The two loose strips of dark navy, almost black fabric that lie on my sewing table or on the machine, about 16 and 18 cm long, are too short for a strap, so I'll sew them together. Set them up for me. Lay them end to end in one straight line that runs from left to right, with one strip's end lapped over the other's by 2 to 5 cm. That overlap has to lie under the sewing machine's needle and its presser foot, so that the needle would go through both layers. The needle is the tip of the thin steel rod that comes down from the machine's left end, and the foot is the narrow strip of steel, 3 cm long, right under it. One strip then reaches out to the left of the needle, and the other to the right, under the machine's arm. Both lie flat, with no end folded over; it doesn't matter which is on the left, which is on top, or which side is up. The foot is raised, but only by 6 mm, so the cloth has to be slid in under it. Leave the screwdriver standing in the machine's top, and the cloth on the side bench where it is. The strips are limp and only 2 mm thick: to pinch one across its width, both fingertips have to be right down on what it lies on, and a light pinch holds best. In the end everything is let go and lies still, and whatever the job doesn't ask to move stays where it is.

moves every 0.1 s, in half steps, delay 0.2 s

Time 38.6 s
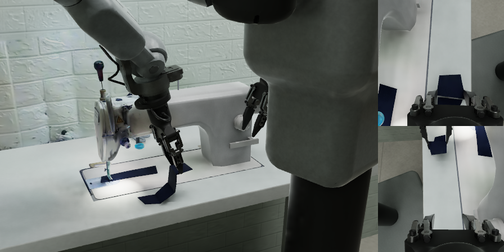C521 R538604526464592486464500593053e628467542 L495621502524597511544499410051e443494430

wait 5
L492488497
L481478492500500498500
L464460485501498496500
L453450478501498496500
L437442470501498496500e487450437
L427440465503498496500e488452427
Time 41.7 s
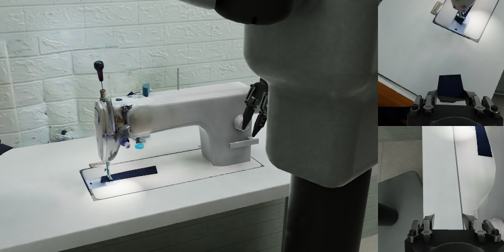C521 R538604525464592486464500593053e628467542 L398600481520595523577499436051e436494398

L565550560496518503500
L571548563496522501500
L573550561496522501500e513538553
L566554558498520500500e515544548
L568562553500518498500
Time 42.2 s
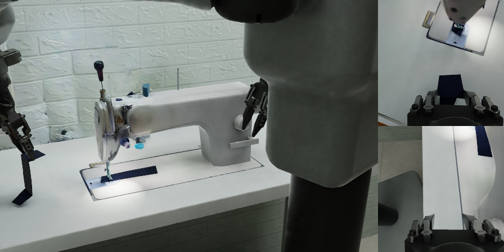C521 R538604525464592486464500593053e628467542 L411612498520596517566500425051e438501416

L566564552500518500500
L560574542498514500500
L555580537498514500500
L550566530498508500500
L548546524
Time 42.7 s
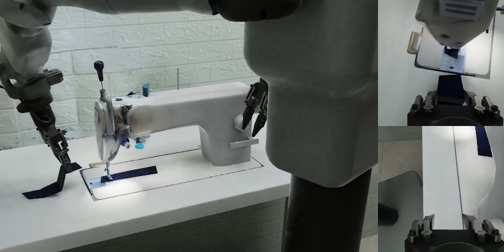C521 R538604525464592486464500593053e628467542 L428628512523596514553499415051e443511429

L534530516500500500500e509526509
L528522510e507524505
L517512504
L506506501
L500504498
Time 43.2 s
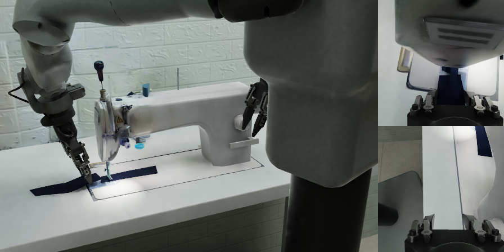C521 R538604525464592486464500593053e628467542 L438637518524596513551499414051e447518435

L500504498
L500504498
L500504498
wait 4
L506502501500502502500
L513504504
L517506506
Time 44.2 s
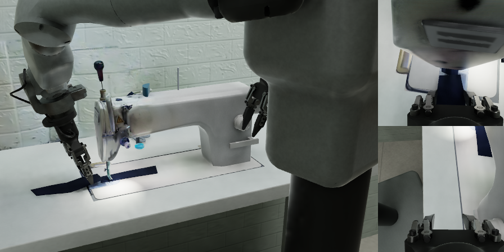C521 R538604525464592486464500593053e628467542 L438637518523596513551499414051e448519435

L513508504
L508506501
L504502497
L502500500498500500516
L500500500498500500516
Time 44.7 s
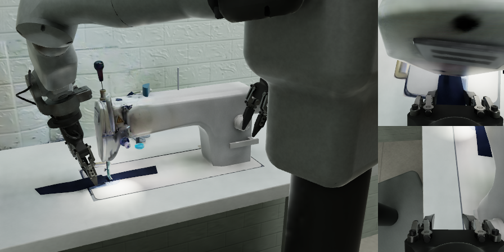C521 R538604525464592486464500593053e628467542 L440638519523596513550500413051e448519436

L500500500500500500512
hold
hold
hold
hold
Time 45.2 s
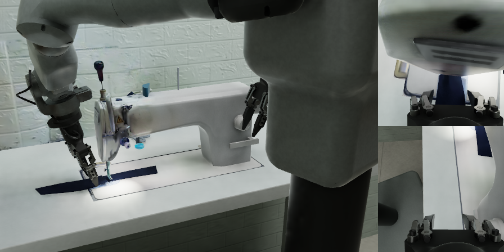C521 R538604525464592486464500593053e628467542 L440639519523597512550499414066e448519436

L474500487498510502500
L451500478498518502500
L442500477499514504500
L451500480499512504500
L464500485498512502500
L468502486498508502500e504516497
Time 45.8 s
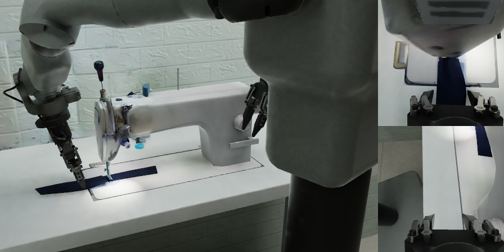C521 R538604525464592486464500593053e628467542 L433638515523597509540499408066e449520437

L472502488500506502500e501516496
L483500494502504500500
L481500492500504502500
L483500492
L487504494
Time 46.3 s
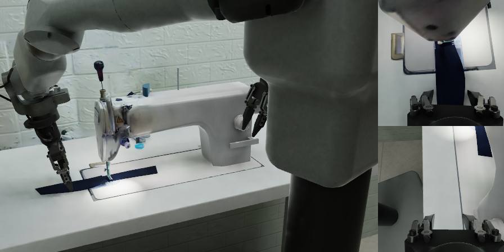C521 R538604525464592486464500593053e628467542 L427638512522597507533500406066e450523438

L491508495
L496510497
L497510496
L498506498498502500495
L498502498498502500495
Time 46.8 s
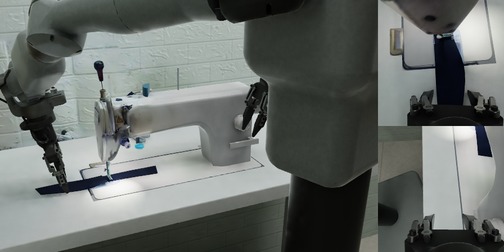C521 R538604525464592486464500593053e628467542 L425640511522597507532500405066e451524438

L498502498500500500495
L497502496500500500495
L495502495500498500495
L497502496500500500495
L498504498500500500495
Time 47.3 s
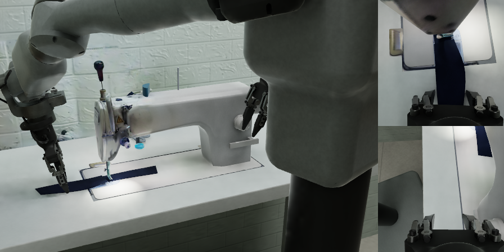C521 R538604525464592486464500593053e628467542 L425640512522597507532499405060e451524439

L498504498500500502495
L500504498500500502495
L500504498500500500495
L500504498500500500495
L500504498500500500495
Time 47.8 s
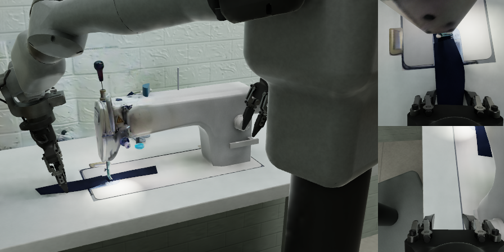C521 R538604525464592486464500593053e628467542 L425640511522597507532500405054e451524439

L500504500500500500495
L500504500500500500495
L500504498498500500507
L500504498
L500504498
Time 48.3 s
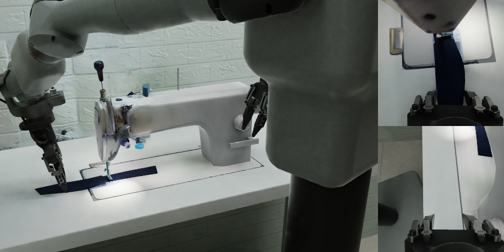C521 R538604525464592486464500593053e628467542 L425640511522597507532499405052e451524439

L502504498
L502504498
L502504498
L502504498
L502504498
L502498498
L502490498
L506492501
L507494507
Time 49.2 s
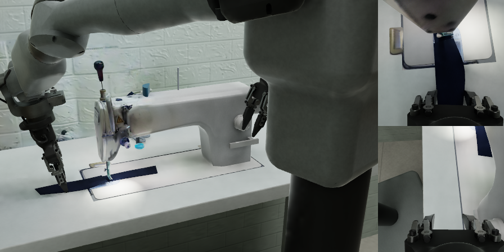C521 R538604525464592486464500593053e628467542 L425639511522597506532499405052e451524439

L509496507
L511496509
L511496509
L509496509
L507496507
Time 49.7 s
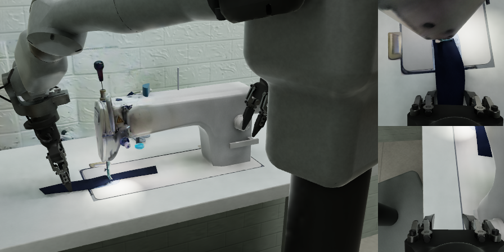C521 R538604525464592486464500593053e628467542 L427639512522597506532498405052e451523439

L507496509
L509496509
L507496509e497502492
L503494506e497504492
L504496503
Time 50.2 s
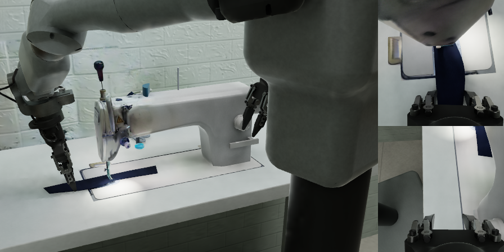C521 R538604525464592486464500593053e628467542 L429639513521598506531499405052e451523439

hold
hold
hold
hold
L500500502502500500514
L500500502502500500509
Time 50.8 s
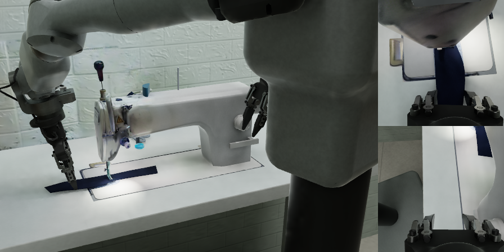C521 R538604525464592486464500593053e628467542 L430639514522597506532499405052e450523438

L498500500500500500505
hold
hold
hold
L496488499
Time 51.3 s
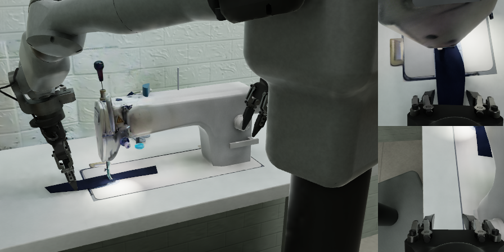C521 R538604525464592486464500593053e628467542 L430639514522597506532499405062e450523437

L494476497
L473450479505486493500
L456432461508472487500
L440426447508468487500
L451426454508470487500
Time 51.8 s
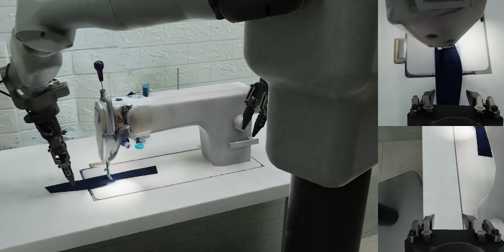C521 R538604525464592486464500593053e628467542 L427632510525596510538500408062e446520432

L456428456510470485500
L451428454510470485500
L468456472505482491500
L492484497
L507498507
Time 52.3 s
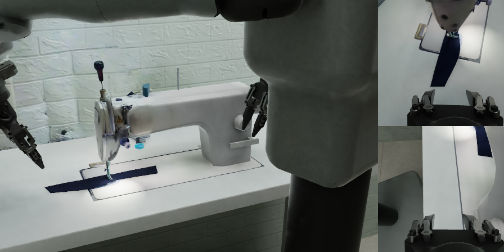C521 R538604525464592486464500593053e628467542 L413615498532592525562500421062e438513412

hold
hold
hold
hold
hold
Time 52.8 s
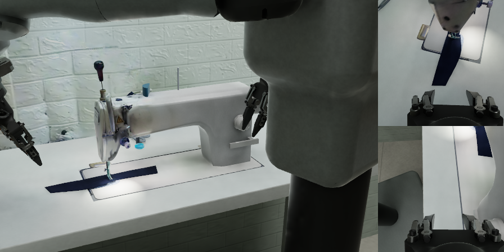C521 R538604525464592486464500593053e628467542 L413614498532591525562500422062e438512411

hold
hold
hold
hold
hold
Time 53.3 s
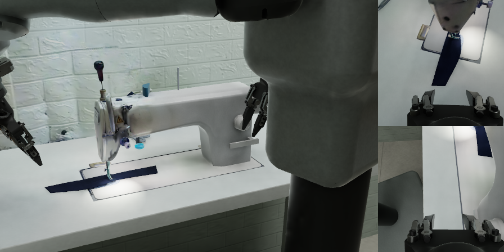C521 R538604525464592486464500593053e628467542 L413614498532591525562499422062e438512411

hold
hold
hold
hold
hold
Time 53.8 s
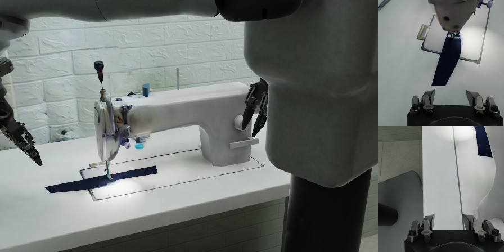C521 R538604525464592486464500593053e628467542 L413614498532591525562499422062e438512411

done
